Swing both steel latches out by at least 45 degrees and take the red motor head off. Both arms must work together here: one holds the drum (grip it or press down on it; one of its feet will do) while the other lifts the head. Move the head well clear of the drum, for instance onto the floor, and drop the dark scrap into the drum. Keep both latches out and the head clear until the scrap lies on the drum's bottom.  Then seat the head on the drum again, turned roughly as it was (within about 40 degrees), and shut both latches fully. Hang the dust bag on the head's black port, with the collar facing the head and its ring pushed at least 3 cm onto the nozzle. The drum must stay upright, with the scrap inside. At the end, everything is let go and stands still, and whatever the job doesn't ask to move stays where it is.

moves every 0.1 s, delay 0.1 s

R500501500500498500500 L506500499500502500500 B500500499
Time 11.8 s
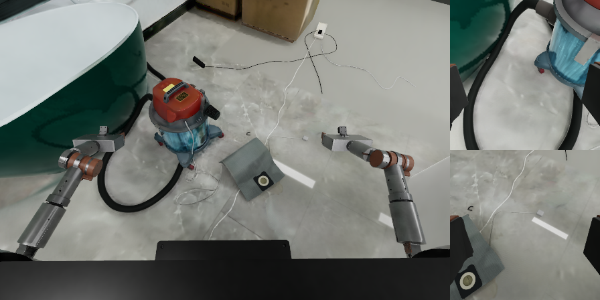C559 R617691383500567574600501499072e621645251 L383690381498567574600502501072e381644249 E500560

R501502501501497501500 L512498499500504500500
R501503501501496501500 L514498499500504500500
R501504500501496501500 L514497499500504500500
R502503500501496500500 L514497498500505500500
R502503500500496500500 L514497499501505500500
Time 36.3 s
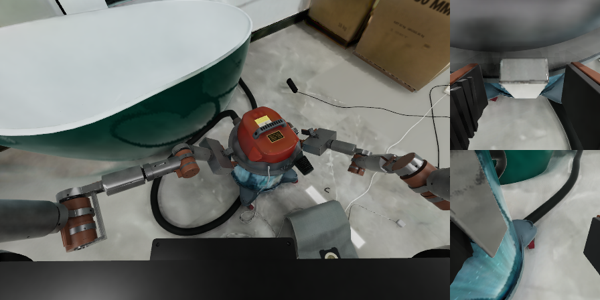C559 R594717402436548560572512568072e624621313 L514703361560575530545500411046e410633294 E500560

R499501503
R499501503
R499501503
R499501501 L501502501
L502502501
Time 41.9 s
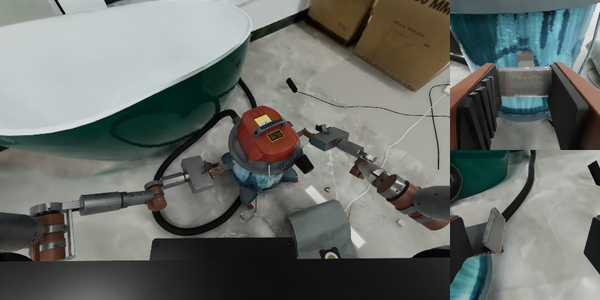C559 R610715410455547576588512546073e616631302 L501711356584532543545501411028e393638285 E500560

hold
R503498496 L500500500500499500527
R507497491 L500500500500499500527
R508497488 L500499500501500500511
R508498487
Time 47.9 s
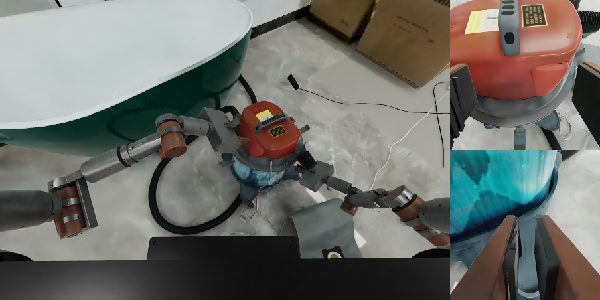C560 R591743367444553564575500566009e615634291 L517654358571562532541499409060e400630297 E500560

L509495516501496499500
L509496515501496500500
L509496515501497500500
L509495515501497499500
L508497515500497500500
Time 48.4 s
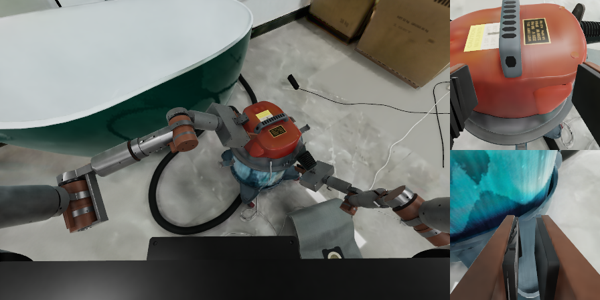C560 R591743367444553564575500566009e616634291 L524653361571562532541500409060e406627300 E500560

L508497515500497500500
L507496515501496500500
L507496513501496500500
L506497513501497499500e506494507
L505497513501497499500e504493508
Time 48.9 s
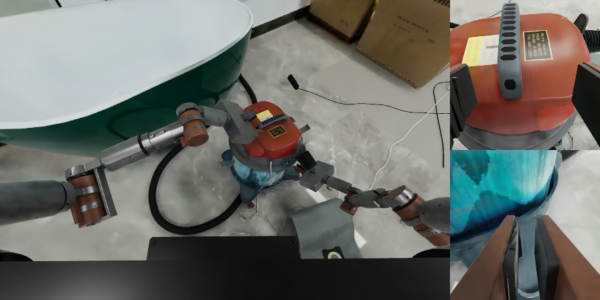C560 R591743367444553564575500566009e616634291 L530651364571562532542499409060e412624303 E500560

L503498513501497500500
L504498511
L503498511501497500500
L502497511501497500500
L502497511500497500500
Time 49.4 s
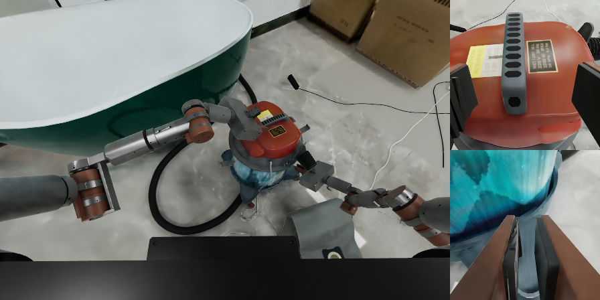C560 R591743367444553564575500566009e616634291 L533651367571562533542500409060e414621305 E500560

L502498511500497499500
L501498510501497499500
L500498509501497500500e501496504
L500498509e501495505
L500498510
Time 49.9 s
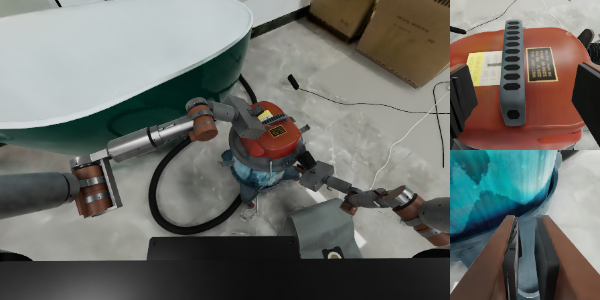C560 R591743367444553564575500566009e616634291 L535650368571562533542499409060e416619307 E500560

L500498509
L500498509
L500498509
L499498509
L499498509
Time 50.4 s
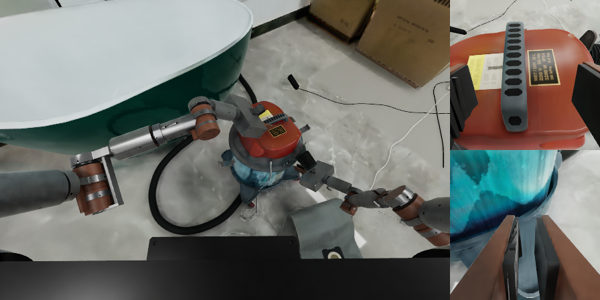C560 R591743367444553564575500566009e616634291 L536650369571562533542500409060e417618308 E500560

L500498510
L500498509
L500498509
L500499509
L499498508
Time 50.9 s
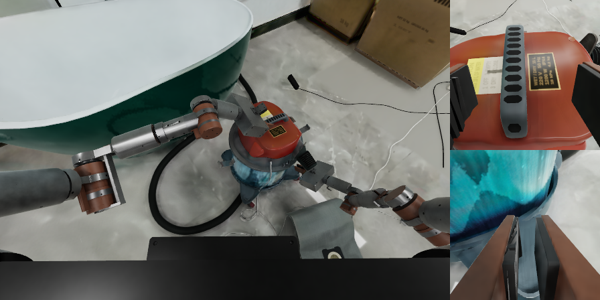C560 R591743367444553564575500566009e616634291 L538650369571562533542500409060e419617308 E500560

L498498508
L498498508
L497499507
L497499507
L497499508
L498499505
L499500503
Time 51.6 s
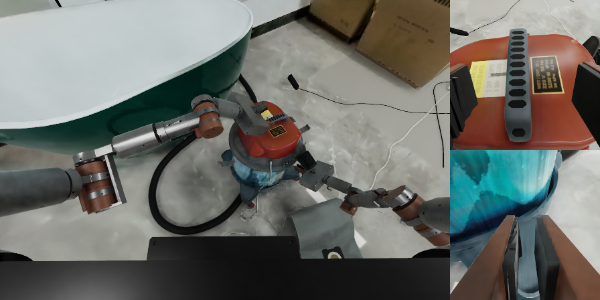C560 R591743367444553564575500566009e616634291 L538650370571562534543500410060e419616308 E500560

hold
hold
hold
R499504501 L503505502500500500490
R499507502 L507510504500499500490
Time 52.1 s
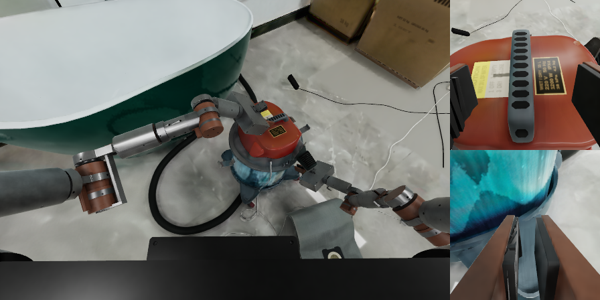C560 R591743367444553564575500566009e616635291 L538650371571562535544500410057e420617308 E500560

R499509503 L508511505
R498509502500499500500 L509510504
R499506501 L505507503
R500506502 L505507503
R499506502 L506508504
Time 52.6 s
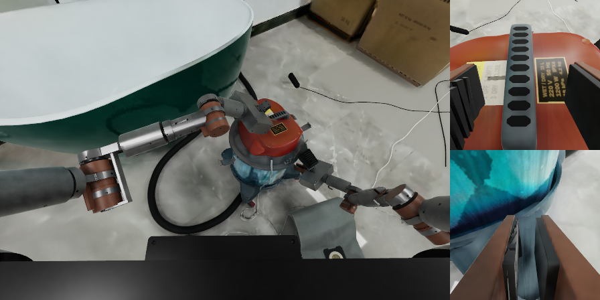C560 R587744371443553563574500567009e612636295 L538653376570562535545500411050e420617311 E500560

R499507502 L506508503500499500500e504501506
R499506502e498510499 L505507503e503501506
R499507501500499500500 L505507503
R499506501 L504507503
R500504501 L504504502
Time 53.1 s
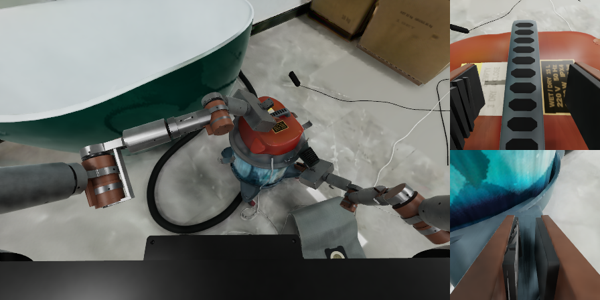C560 R592743368443553563574499567009e617635292 L545652374570562536547500412050e427613308 E500560

R500502500 L503504502
L503504502
L503504501
L503504501
L503504502
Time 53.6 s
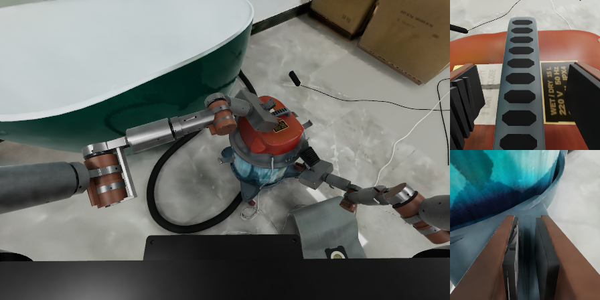C559 R588742372442553562574500568009e614634296 L544653378570562536546500411050e426611312 E500560

L502503502500499500500
L502503501
L502503501
L502503501
L502503501
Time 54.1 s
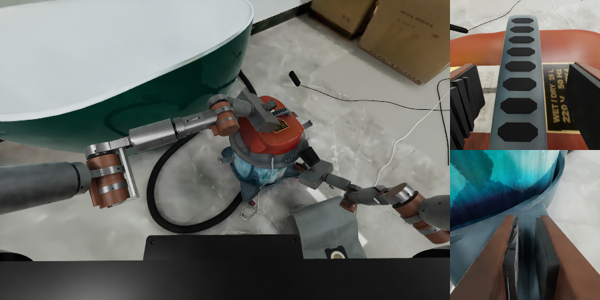C559 R588742372443553562574500568009e614634296 L545654379569562537547500412050e428610312 E500560

L502503501
L502502501
L501502501e500497504
L501503501
L502503502
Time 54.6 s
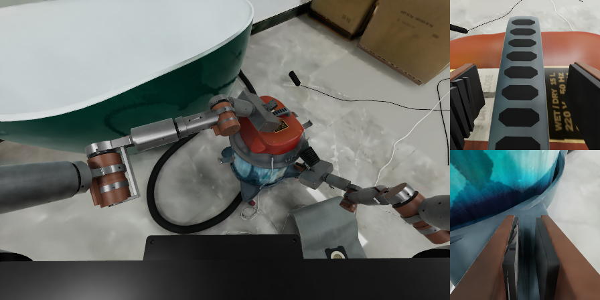C559 R588742372442553562574500568009e614634296 L546655380570562537547499412050e429609312 E500560

L502503501
L502501501
hold
hold
hold
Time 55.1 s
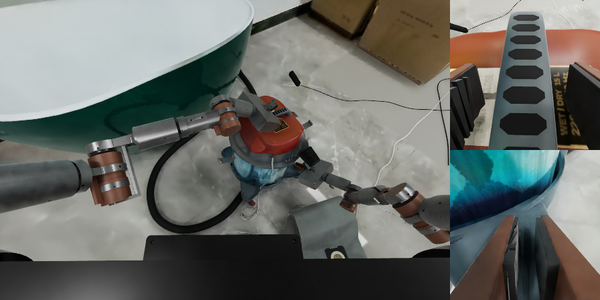C559 R588742372442553562574500568009e615634296 L546656381569562537548499412050e429609313 E500560

hold
R500502500
R500503500
R500504501e500505500
R500505500
R500504500
R500503500
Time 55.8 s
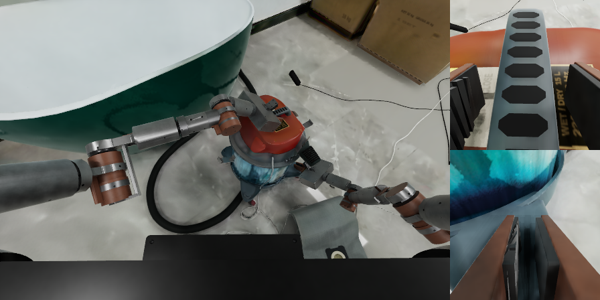C559 R589742372443553563574500568009e615634296 L546655381569562537547500412050e429608313 E500560

R500500500
R500500500
hold
hold
hold
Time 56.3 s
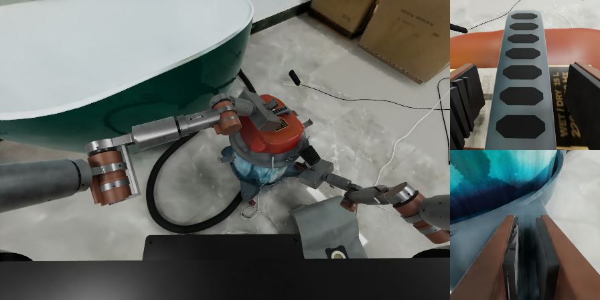C559 R589742373443553563573499568009e615634296 L547654381569562537547500412050e429608313 E500560

hold
hold
R500502499
R500503499
R500503499
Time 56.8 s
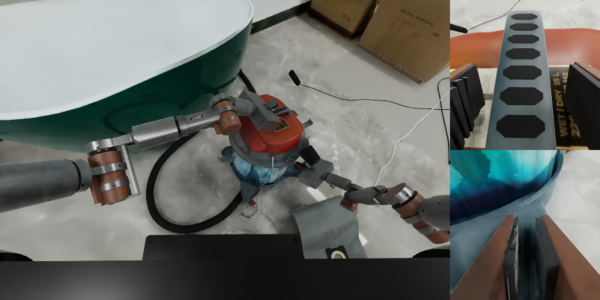C559 R589742373443553563574500568009e614634296 L547654381569562537547500412050e429608313 E500560

R500500500
hold
hold
hold
hold
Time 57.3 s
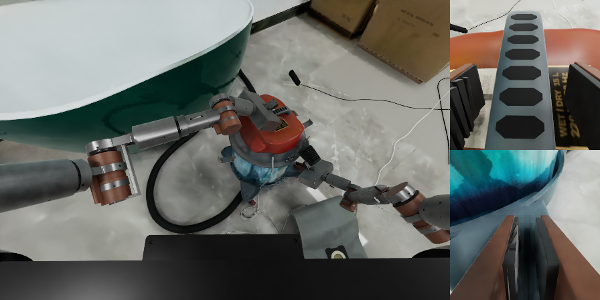C559 R588742373442552563574500568009e615634296 L547654381569562537547500412050e429608313 E500560

hold
R500502500
R500503500
R500504500
R500500500
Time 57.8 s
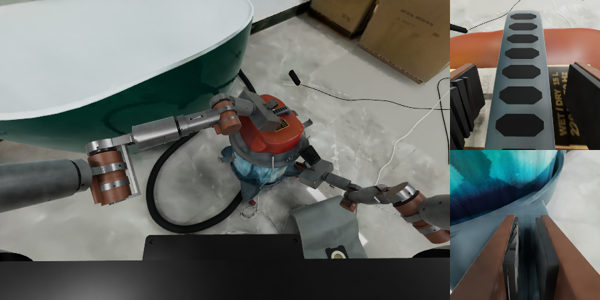C559 R589742373443552563574500567009e615634296 L547654381569562537547500412050e429608313 E500560

R500500500
R499499499
R500498499
hold
hold
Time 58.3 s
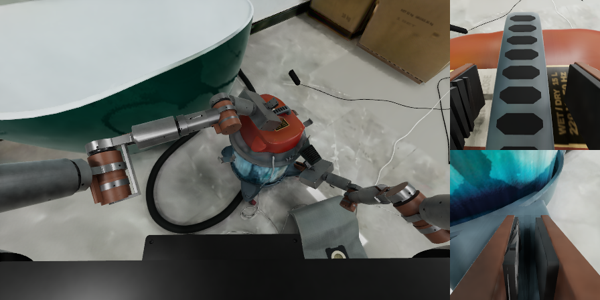C559 R589741373442552563574500568009e615634296 L547654381569562537547500412050e429608313 E500560

hold
hold
hold
hold
hold
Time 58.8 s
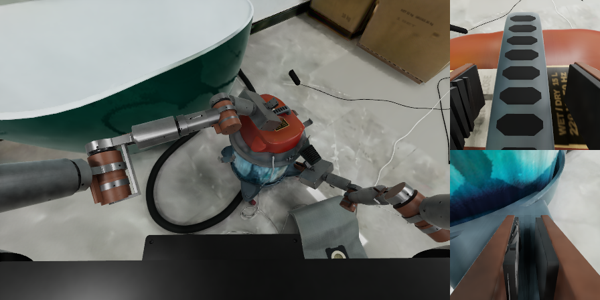C559 R588741373442552563574500568009e614634296 L547654381569562537547500412050e429608313 E500560

hold
hold
hold
Re504499503
Re504498503
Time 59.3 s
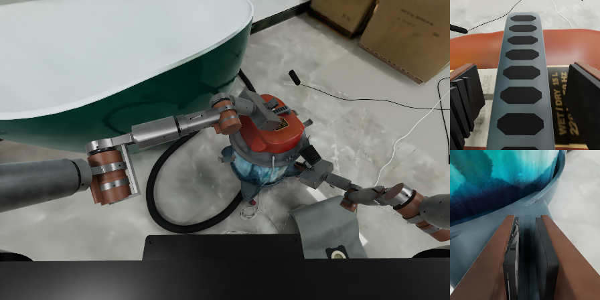C559 R589741373443552563574500568009e614634296 L547654381569562537547500412050e429608313 E500560

hold
hold
hold
hold
hold
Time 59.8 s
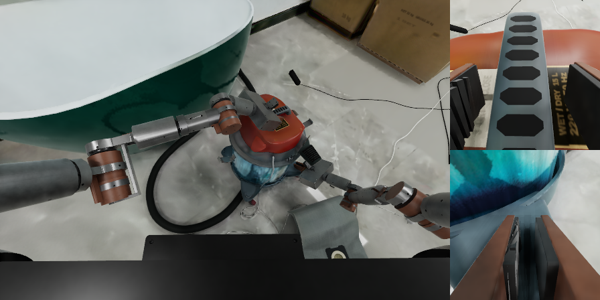C559 R589741373443552563574500568009e614634296 L547654381569562537547500412050e429608313 E500560

hold
R500501500 L500500500500499500460
R500502500 L499500500500499500460
L500499499500500500469
Re495505494 L500500500500500500475
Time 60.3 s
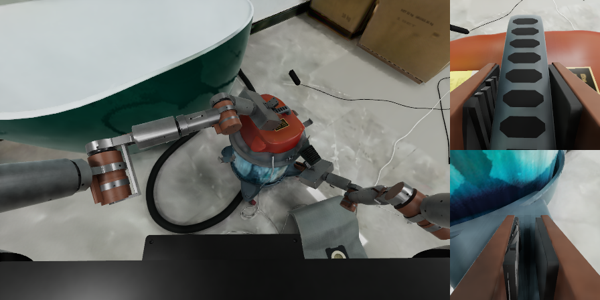C559 R589741373443552563574500568009e614634296 L547653381569562538548501412025e429608313 E500560

Re495504494 L500501500500500500475
Re495504495 L500501500500500500475
hold
hold
hold
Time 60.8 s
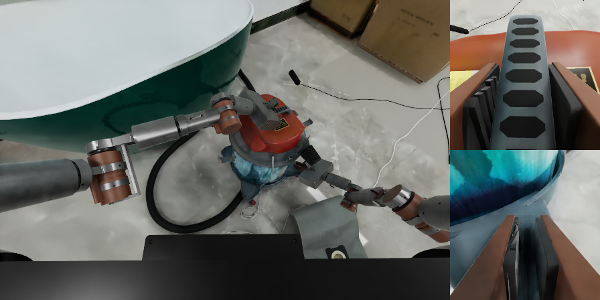C559 R589741373442552563574500568009e613635295 L547653381569562538547501412025e429608313 E500560

hold
L500496500
L500491500
L500488500
L500488500
L501483500
L501477501
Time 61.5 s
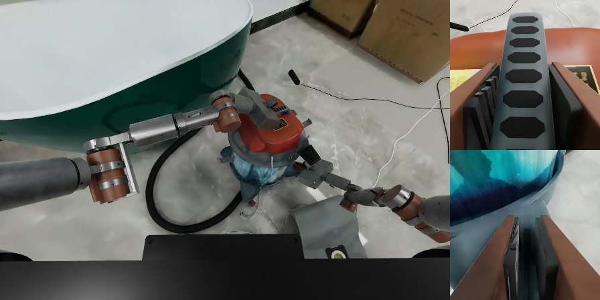C559 R588741373442552563573500568008e613635295 L545651380567564537548500412025e428607314 E500560

L501474501
L502473501
L502483500
L501493500
L501498500
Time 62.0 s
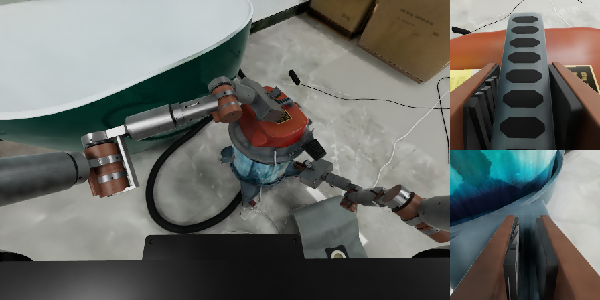C559 R588741373442552563574500568008e613635295 L545642380568564537548500412025e428605316 E500560

L501498501
L501498501
hold
hold
hold
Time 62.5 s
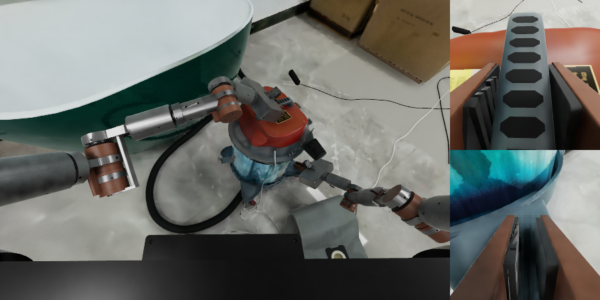C559 R588741373442552563574500568008e612635293 L545641380568564537548500412025e428605316 E500560

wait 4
R502496499 L496501495500499500490
R504492499 L492501491500498500490
R501493495 L490502489500497500490
R502493496 L490502489
R503493497 L491501490500498500490
R507496497499499499540 L491501490499497500490
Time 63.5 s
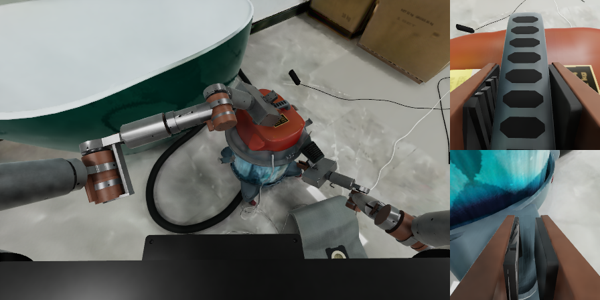C559 R591738372443553563574499567008e607640283 L542641376567564539550501414025e425610314 E500560

R511498497498498497540 L491501490
R513498498497497496528 L491501490500498500490
R513497498497497497508 L490501489500497500490
R513497499498498497500 L491502489
R513500499498498497500 L493502491500498500490
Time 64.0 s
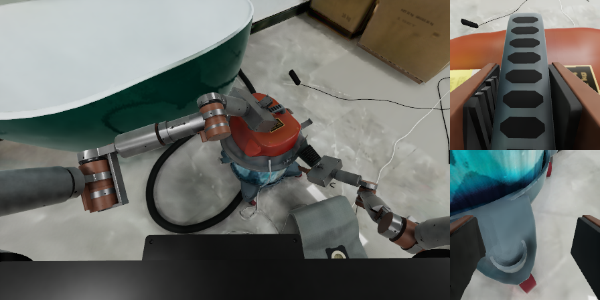C559 R596736371443558558571499570056e608642279 L537641370564564542555500416025e421615311 E500560

R513501498497497496500 L493501492
R515500499497497496500 L492501491500498500490
R514500500497497496500 L492501491
R514501499497498496500 L492502491500498500490
R514501499497498496500 L493501492e499512488
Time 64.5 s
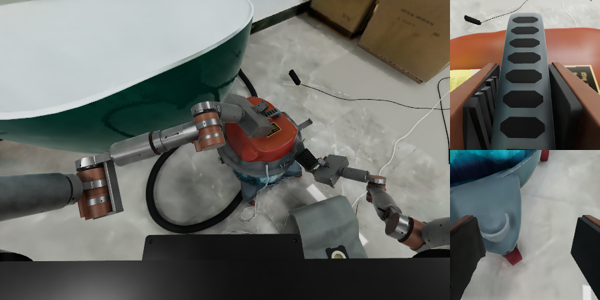C559 R604736370445565552568498573056e613641279 L533641366563564544557501418025e418620308 E500560

R514502499497497497500 L493501492500498500490e499512488
R514503499497497497500 L493501491
R514504499497498496500 L493501491500498499490
R514504499498498496500 L493502492500498500490
R514504499498497497500 L493502492500498500490
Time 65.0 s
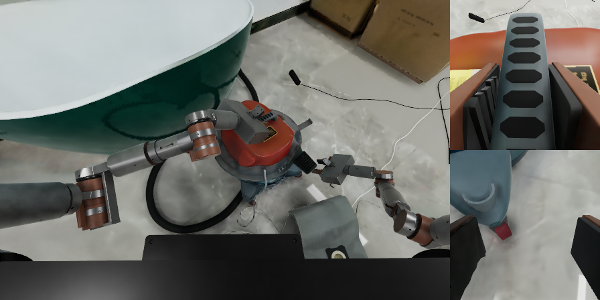C559 R611738369448572546565498576056e618640281 L529641361562563547560501420025e417624303 E500560

R514503500497497497500 L493501491500498500490
R510502501498498498500 L494501493
R509503500498499498500 L495501494500499500490
R511506499498499497500 L494501494500498500490e501508489
R512507499498498497500 L494501493e501509487
